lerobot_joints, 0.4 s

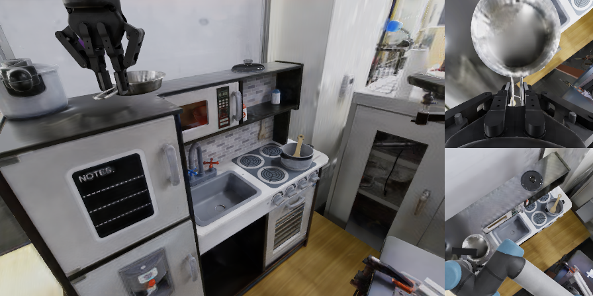R joints -164 -76 59 -74 -90 57, 525 291 439, 2 1 -100, -65 -76 -2, 18. Camera 104 381 514, 71 -52 -48, -61 -79 -5
{"j1.pos": -163.9, "j2.pos": -75.9, "j3.pos": 58.6, "j4.pos": -74.2, "j5.pos": -89.8, "j6.pos": 56.8, "grip.pos": 21}

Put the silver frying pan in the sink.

{"j1.pos": -181.5, "j2.pos": -86.6, "j3.pos": 75.3, "j4.pos": -84.2, "j5.pos": -89.8, "j6.pos": 60.6, "grip.pos": 0}
